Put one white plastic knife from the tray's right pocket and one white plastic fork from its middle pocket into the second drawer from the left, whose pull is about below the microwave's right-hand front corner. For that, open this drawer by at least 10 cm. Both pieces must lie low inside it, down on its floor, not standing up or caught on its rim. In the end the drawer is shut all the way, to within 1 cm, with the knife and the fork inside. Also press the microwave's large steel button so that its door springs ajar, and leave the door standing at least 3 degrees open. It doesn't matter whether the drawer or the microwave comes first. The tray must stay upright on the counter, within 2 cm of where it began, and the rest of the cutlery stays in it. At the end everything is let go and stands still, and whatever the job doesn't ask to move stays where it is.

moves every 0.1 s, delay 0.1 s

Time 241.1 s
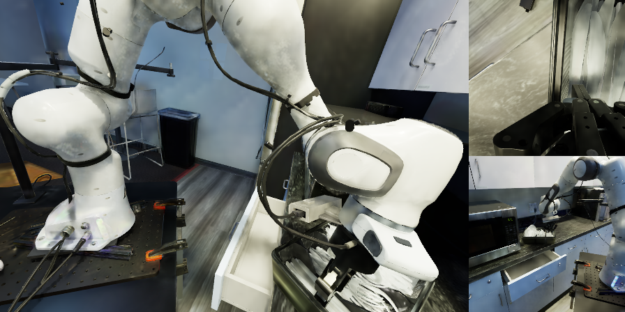C523 R552593303482598493579519559000e471464348

R503507498
R504507497
R504507497
R505507497
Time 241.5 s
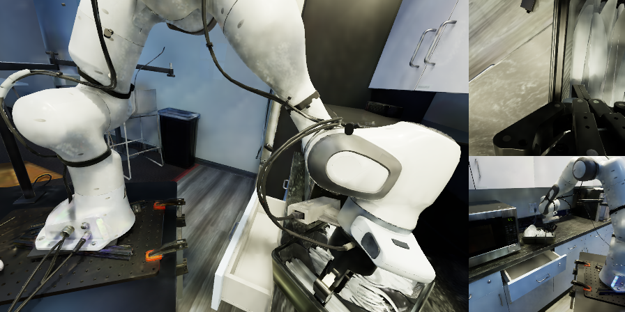C523 R551594303481598493579520559000e471465348

R506506497
R507505498
R508505499
R509504500
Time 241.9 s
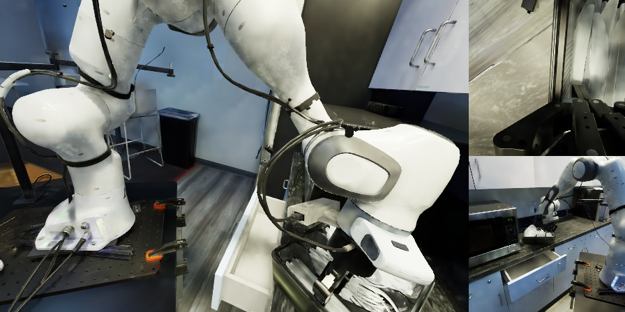C523 R551595303481598492578520559000e472465348

R510504501
R510504501
R510504501
R509504501
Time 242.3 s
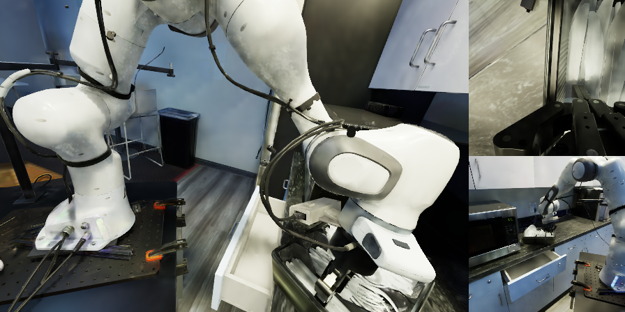C523 R553595303481598492578520559000e472465348

R508504501
R508504501
R506502501
R504500501
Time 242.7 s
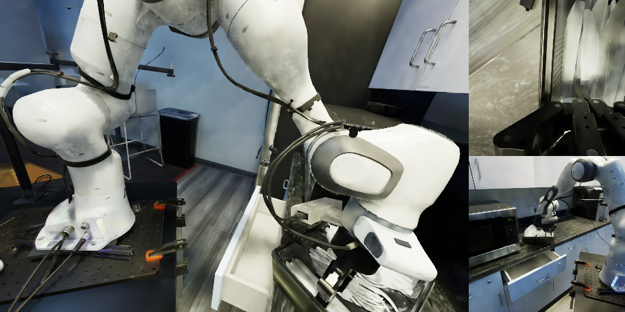C523 R554595304481598492578520559000e472466348

R503497501
R502494501
R504492503503502498500
R505489505505503495500
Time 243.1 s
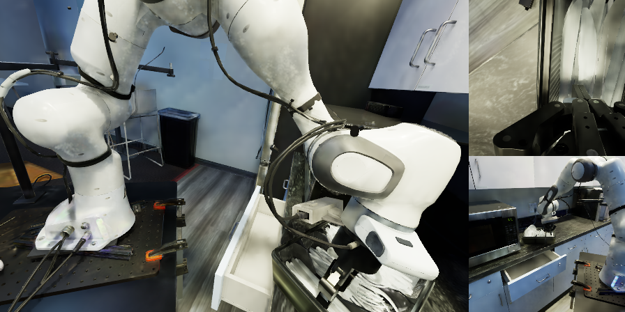C523 R554594303482598491578520559000e472466348

R506490507508504491520
R507491509510504487520
R503495507509502489516
R500498507509501491506
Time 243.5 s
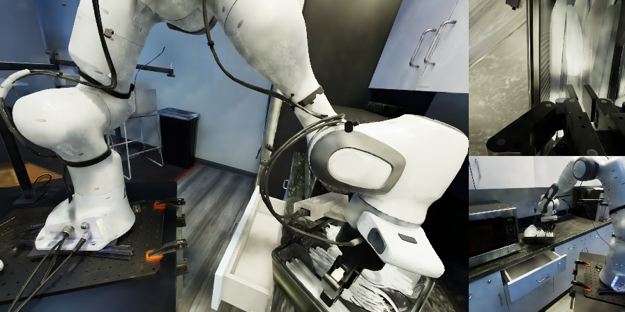C523 R557592304490599497582510556021e470464348

R500499508508500492500
R501499508507499494500
R500499507505499495500
R500499506504499497500
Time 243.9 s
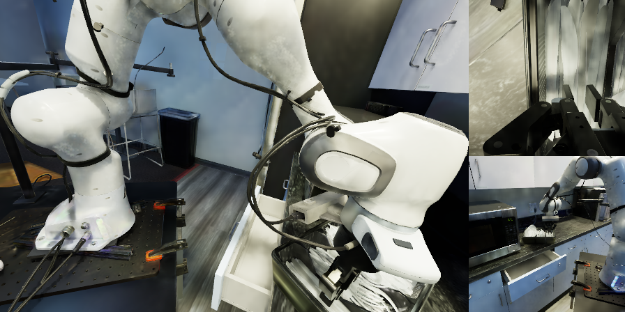C523 R557592305495600501583504555020e468463346

R500499506504498497500
R499500505504498498500
R499500505504498498500
R499499503503499498500
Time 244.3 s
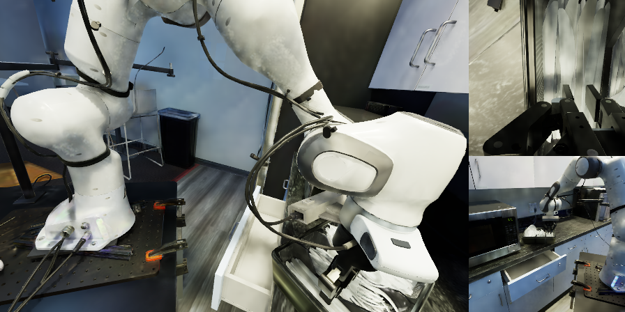C523 R558592306496600502583502556020e468462346

hold
hold
hold
hold
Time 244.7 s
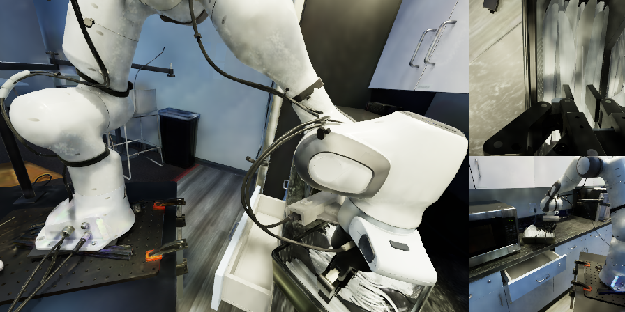C523 R557591306498600504582499557020e467462345

hold
hold
hold
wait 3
R497502496497499505480
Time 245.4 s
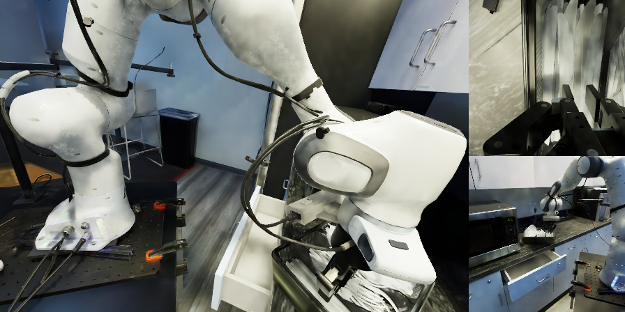C523 R557591307498600504582499557020e467462345

R494502493494498509480
R490503490492497513484
R487504488490497515495
R490504487490498515500
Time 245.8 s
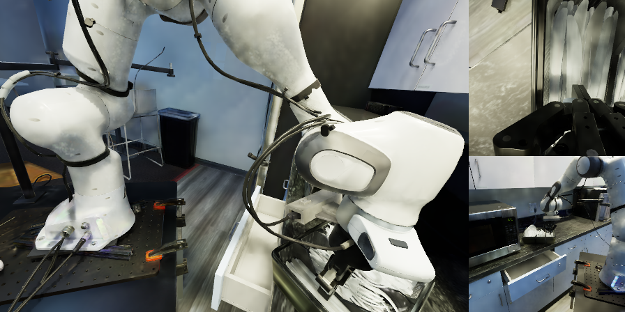C523 R554592306491600500580507560000e468462346

R492505487491499513500
R496505488493500510500
R498505489494501507500
R500505490495501506500
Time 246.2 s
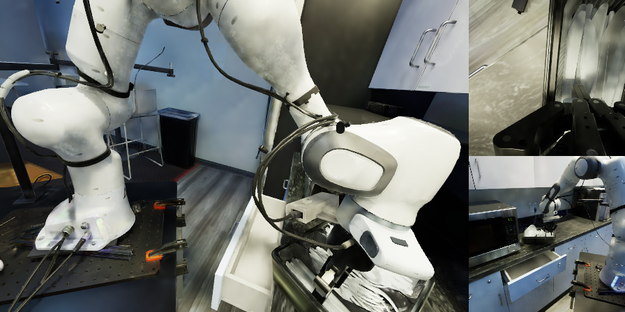C523 R552593305485599496578515561000e469463347

R500505491495502505500
R501505492496502505500
R502505493496502504500
R502505493496502504500
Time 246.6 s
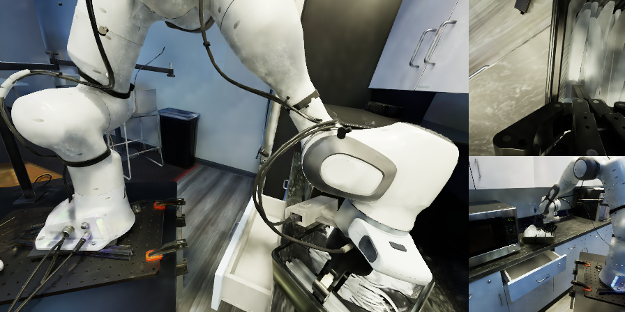C523 R551595304483599496577516561000e470464347

R503505493496502504500
R503505493496502504500
R503505493496502503500
R503505494496502503500
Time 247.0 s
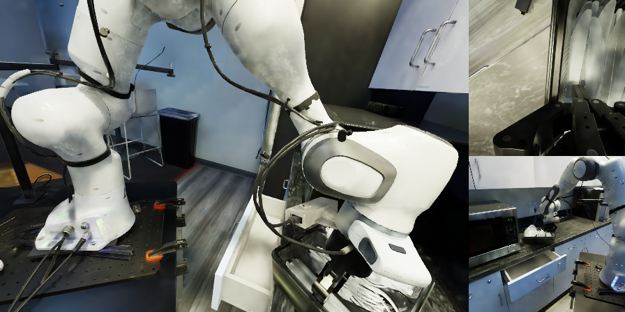C523 R552595304483598496577516561000e471465347

R503505494496502504500
R504505494496502503500
R505505495496501504500
R506505496496501504500
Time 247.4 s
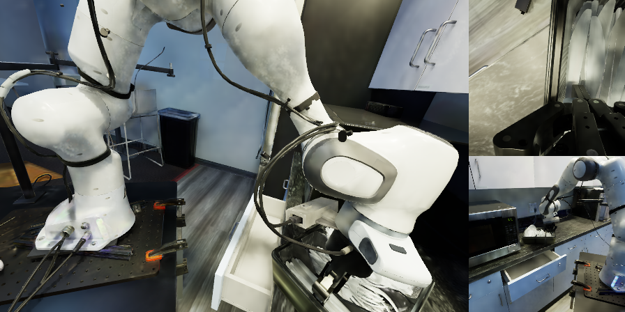C523 R552596304483598495577516561000e471465347

R506505497496501504500
R506505498496502504500
R506505498496502504500
R506504498496502504500
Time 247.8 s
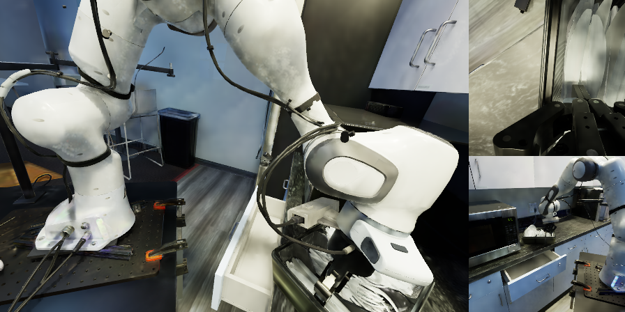C523 R553596305484599495577516561000e472465347

R506504498497502504500
R505504497497502504500
R504503497497502504500
R502501497497502504500
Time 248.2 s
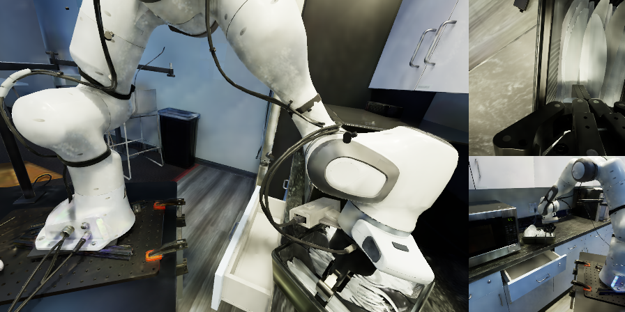C523 R554596305484599495577516561000e472466347

R501498497497502504500
R500494497497502504500
R499491498497502504500
R501488500499503501500
R503486502501504497500
R505486504504505494520
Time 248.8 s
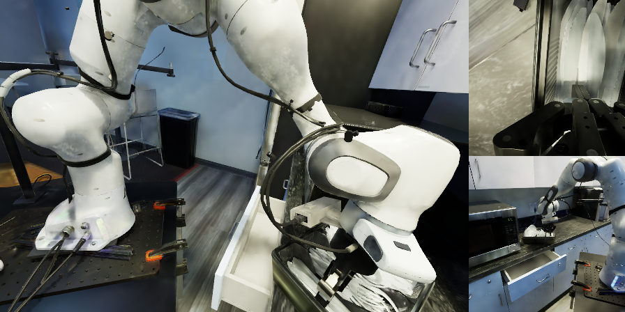C523 R555595305485599495578515561000e472465347

R505489505505506492520
R504492504506505491516
R503496504506503492506
R502498505505502492500
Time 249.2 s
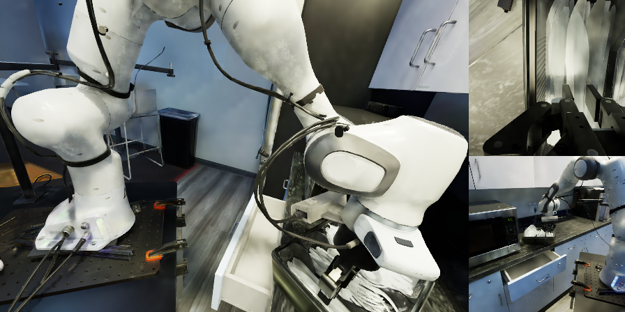C523 R557592306493600501582505557020e470464347

R501499504503501495500
R499499504502500497500
R499498503
R499498503
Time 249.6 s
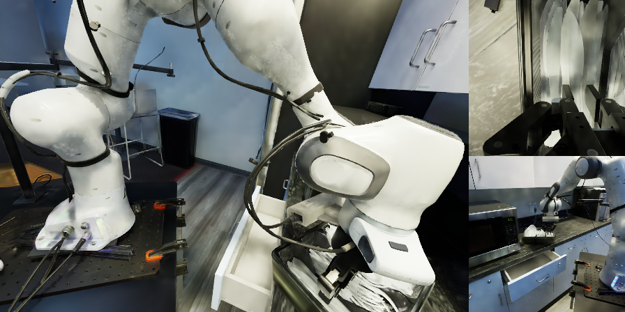C523 R558593307497600503583501556020e468463346

R499498502
R499498501
R499498501
hold
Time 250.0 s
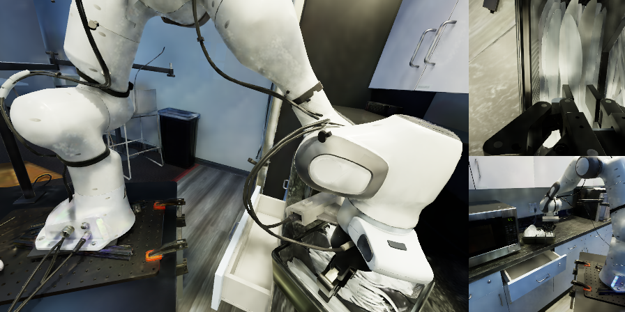C523 R558592307497600504582500557020e468462346

hold
hold
hold
hold
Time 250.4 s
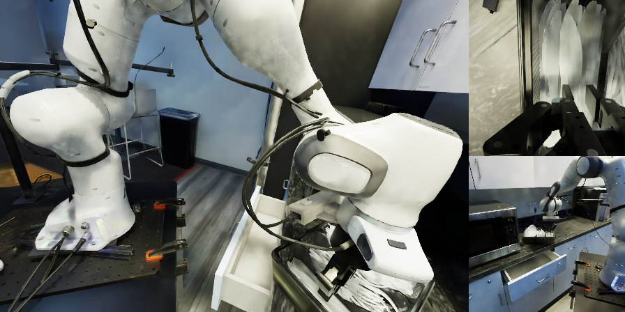C523 R558592307498600504582500557020e468462345

R502501497501497498500
R503501494503493496500
R502502494502493496500
R501503495501496498500
R500504498
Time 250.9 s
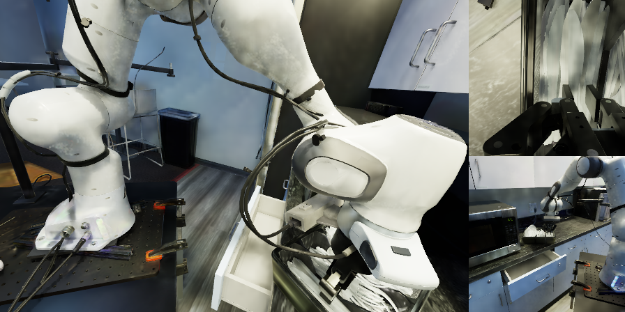C523 R558592306501600506579496561020e467462345

R501504501
R502505501
R502506500
R502506499
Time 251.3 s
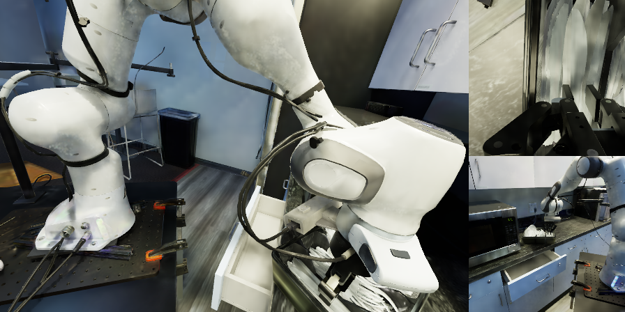C523 R558593306501600506579496562020e467462344

R502507499
R502508499
R502509499
R503510498
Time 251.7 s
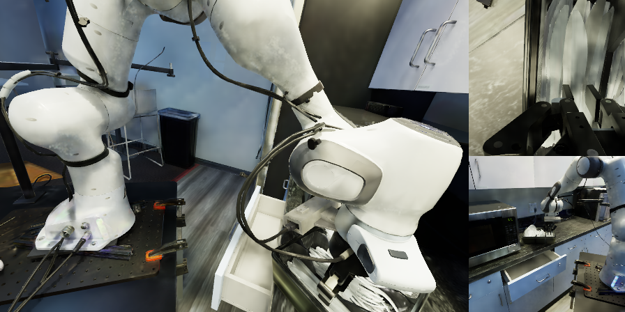C523 R558593307501600506579495562020e467462344

R503510498
R503510497
R503510497
R503510497
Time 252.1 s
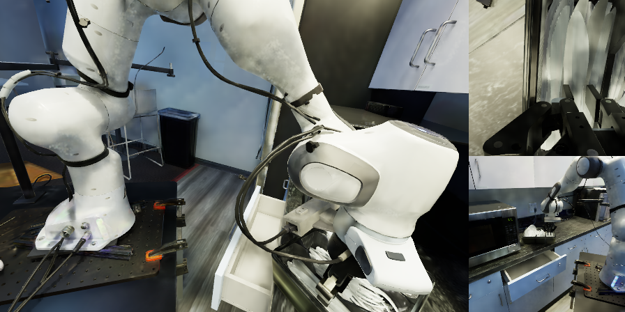C523 R558594307501600506579495562020e468463344

R504510498
R504509498
R504507498
R504506498
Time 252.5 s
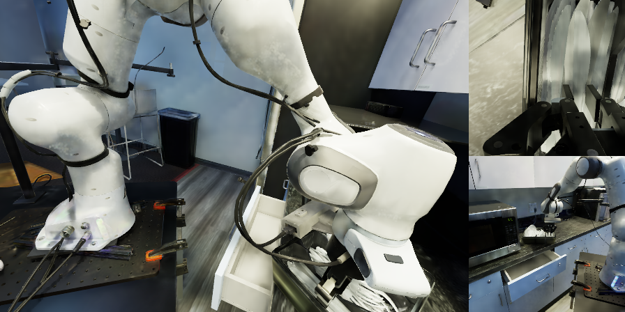C523 R558595307501600506579495562020e468463344

R504506498
R504506498
R504506498
R504506498
R504506498
R503506498
R503506499
R503506500
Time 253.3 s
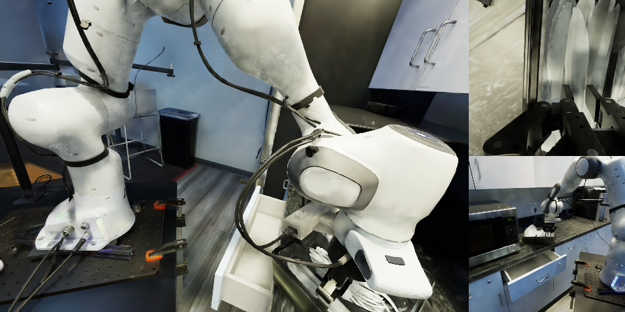C523 R558595306501600506579495562020e468463344

R503505500
R503505500
R503505500
R503505500
R502505500
R502505500
R502505500
R502505500500500500480
R502505500500500500480
R502505500500500500484
R501504500500500500489
